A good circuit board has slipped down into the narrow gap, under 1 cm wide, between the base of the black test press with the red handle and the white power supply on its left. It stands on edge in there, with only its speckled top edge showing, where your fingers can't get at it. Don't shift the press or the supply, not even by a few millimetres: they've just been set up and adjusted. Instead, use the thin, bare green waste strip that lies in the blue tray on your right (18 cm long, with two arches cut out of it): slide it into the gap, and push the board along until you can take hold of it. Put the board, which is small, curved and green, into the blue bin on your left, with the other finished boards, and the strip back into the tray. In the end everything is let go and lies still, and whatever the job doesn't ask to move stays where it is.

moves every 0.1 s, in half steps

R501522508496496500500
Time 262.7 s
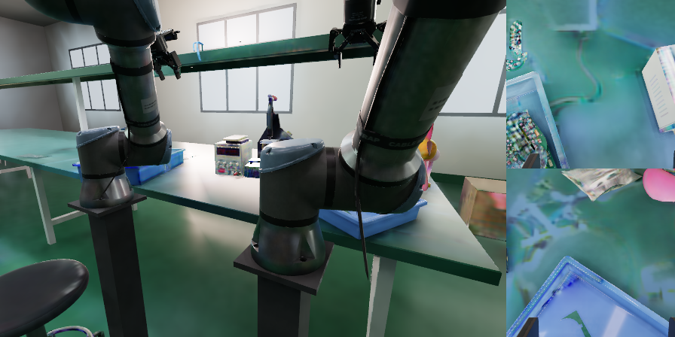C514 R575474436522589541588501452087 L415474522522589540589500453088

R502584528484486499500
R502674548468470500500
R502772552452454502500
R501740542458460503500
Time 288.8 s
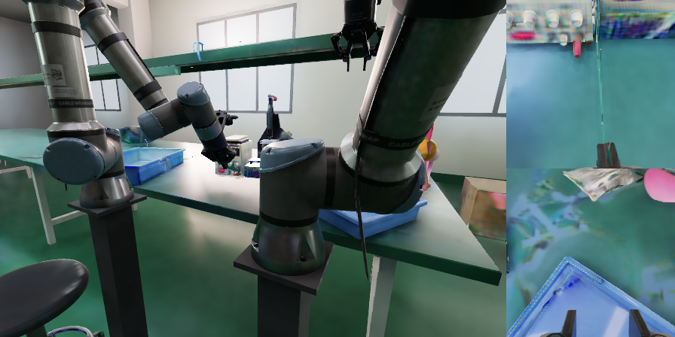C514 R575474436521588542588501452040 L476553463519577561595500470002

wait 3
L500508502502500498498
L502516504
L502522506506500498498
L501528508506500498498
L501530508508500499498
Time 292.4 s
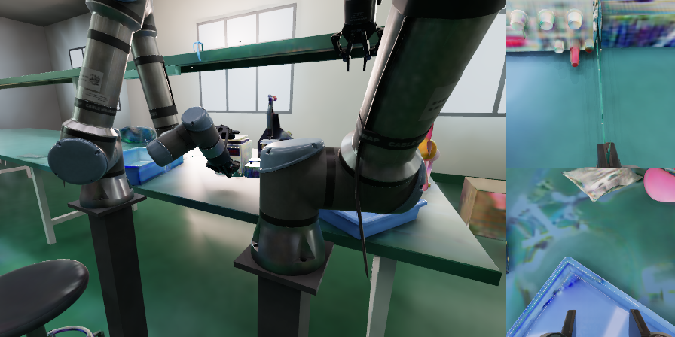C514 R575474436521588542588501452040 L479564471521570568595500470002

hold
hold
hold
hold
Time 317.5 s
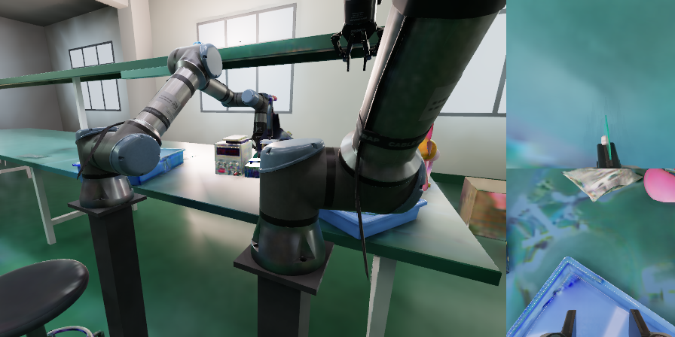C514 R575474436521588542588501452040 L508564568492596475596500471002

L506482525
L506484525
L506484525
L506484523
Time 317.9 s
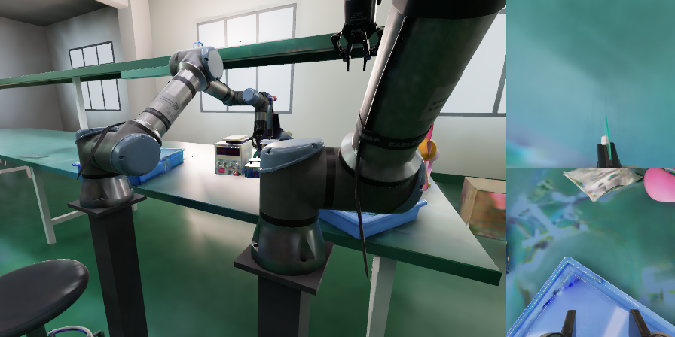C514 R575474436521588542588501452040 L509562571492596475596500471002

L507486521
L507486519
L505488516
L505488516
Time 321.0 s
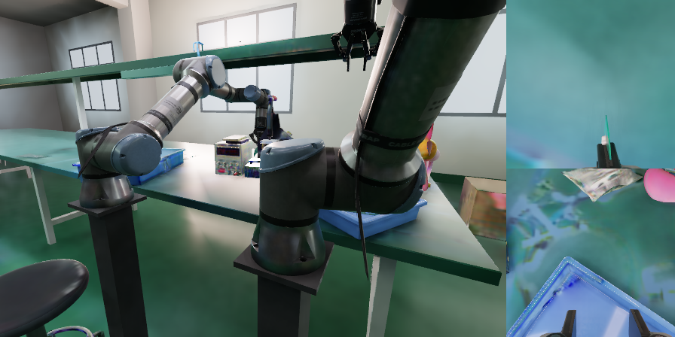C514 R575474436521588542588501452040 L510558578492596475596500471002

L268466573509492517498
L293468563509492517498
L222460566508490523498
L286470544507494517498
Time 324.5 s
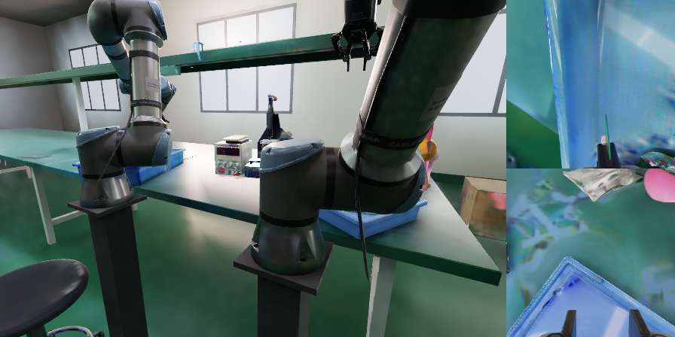C514 R575474436521588542588501452040 L353541556452582468588546488002

L489640543519514489498
L487654545521518487499
L487652541521518489498
L488634533519518491499
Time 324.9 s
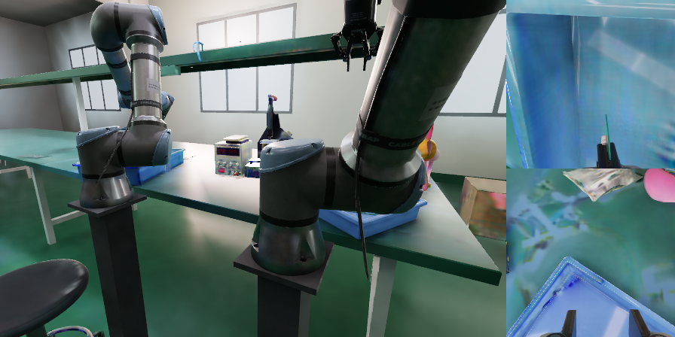C514 R575474436521588542588501452040 L351558562454586478589544486002

L490604521515514493499
L495570514510510495498
L498542506506506496499
L500524502
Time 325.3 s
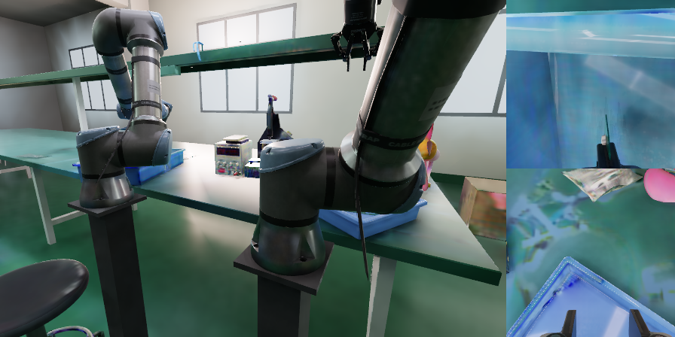C514 R575474436521588542588501452040 L350567564455588485589542484002

L500512500
L500508500
L500506500
L500504500
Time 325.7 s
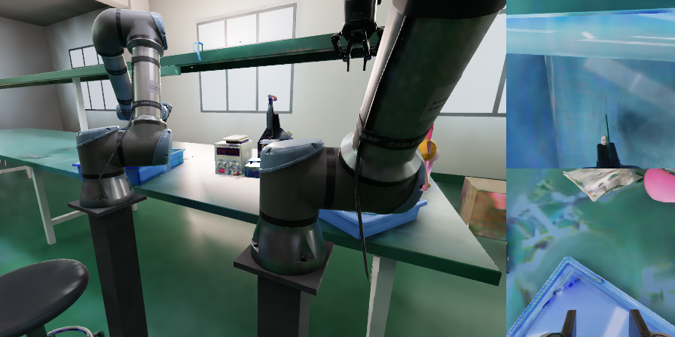C514 R575474436521588542588501452040 L350568564456588486589542484002

hold
hold
L502498500500500500530
L502496500500500500530
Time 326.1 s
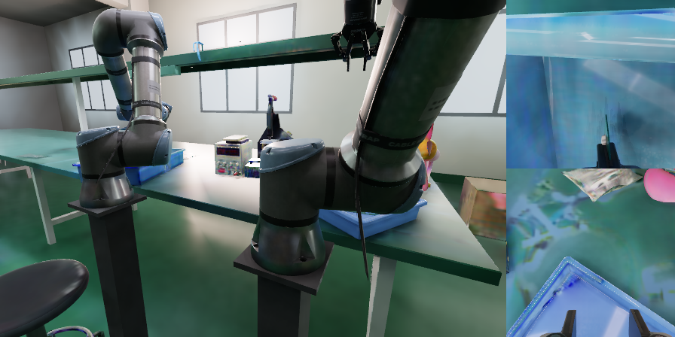C514 R575474436521588542588501452040 L350569564456588485589542483002

L504494500500500500530
L504490502500500500530
L510480505500500500516
L514470507
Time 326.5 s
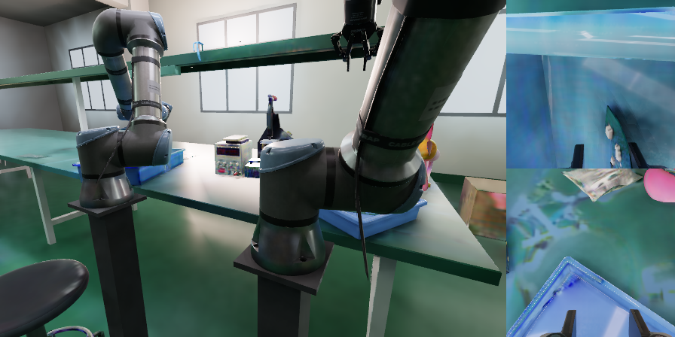C514 R575474436521588542588501452040 L351568564456588485589542483032

L518464507
L520460507
L520458507
L519456509
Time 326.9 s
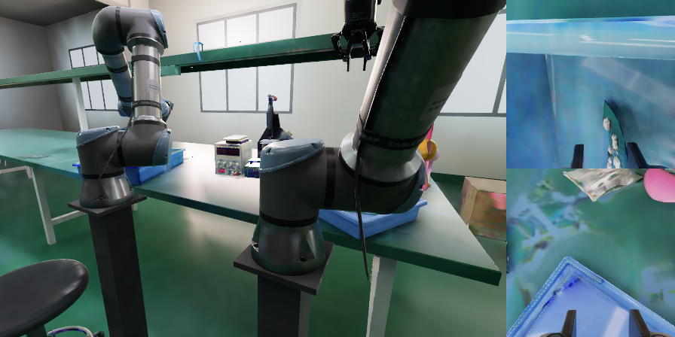C514 R575474436521588542588501452040 L353564564456588485589542483032

L519456509
L521456510
L522456508
L522456508
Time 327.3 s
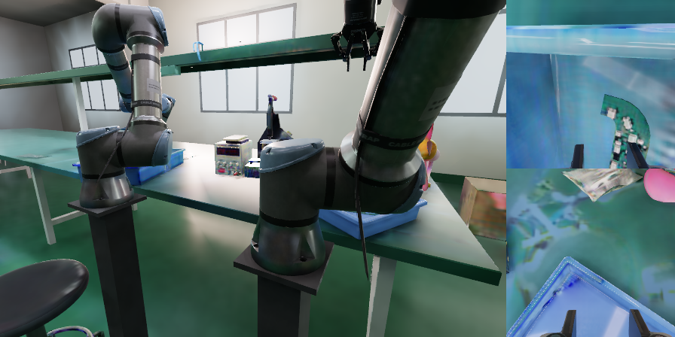C514 R575474436521588542588501452040 L355560565456588485589542483032

L522454508
L522454508
L516464507
L512474505
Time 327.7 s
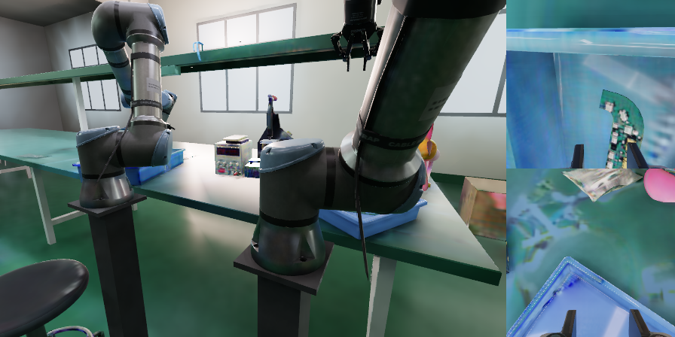C514 R575474436521588542588501452040 L357555566456588485589542483032

L508484505
L504490502
L502492502
L502494502
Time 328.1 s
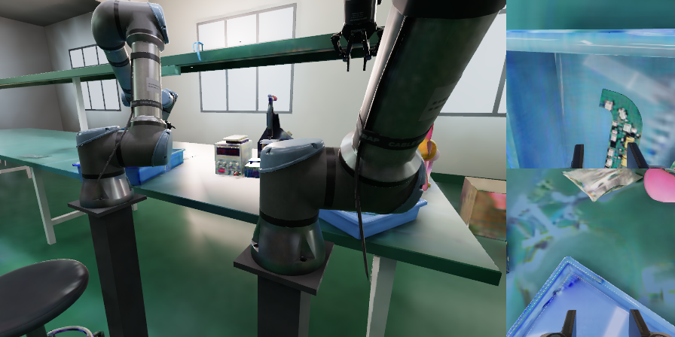C514 R575474436521588542588501452040 L358554566456588485589542483032

L500496502
hold
hold
hold
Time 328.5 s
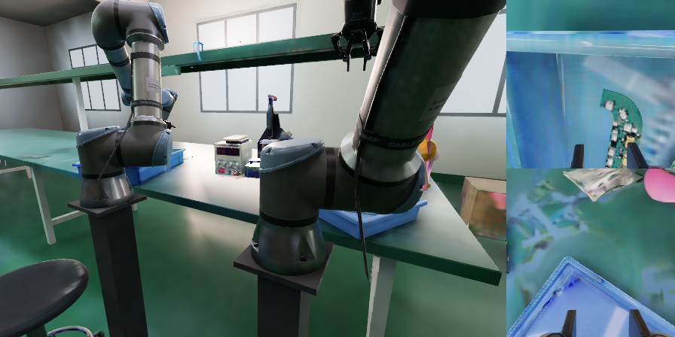C514 R575474436521588542588501452040 L358553567456588485589542483032

hold
hold
hold
hold
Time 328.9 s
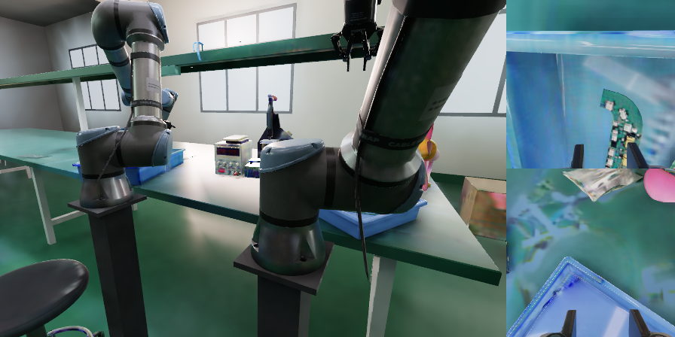C514 R575474436521588542588501452040 L358553567456588485589542483032

hold
hold
hold
hold
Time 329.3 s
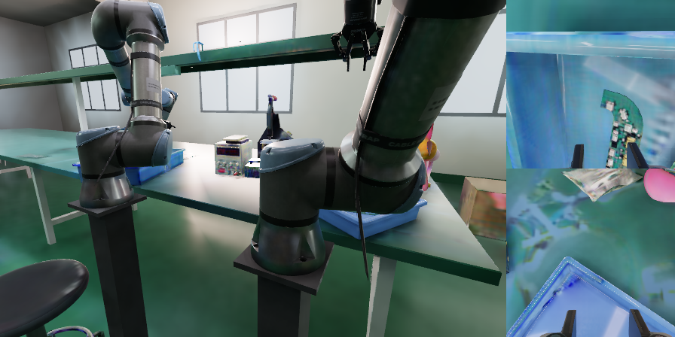C514 R575474436521588542588501452040 L358553567456589485589542483032

hold
hold
hold
hold
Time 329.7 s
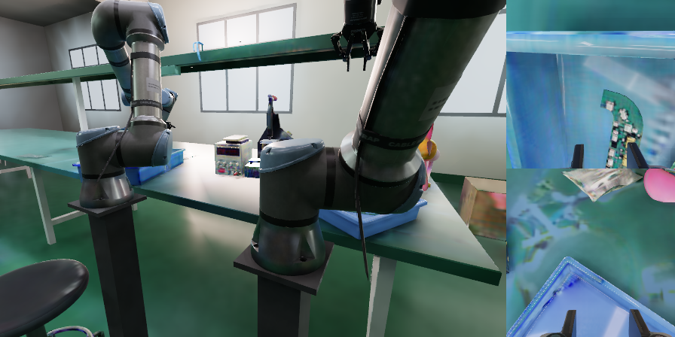C514 R575474436521588542588501452040 L358553567456589485589542483032

done
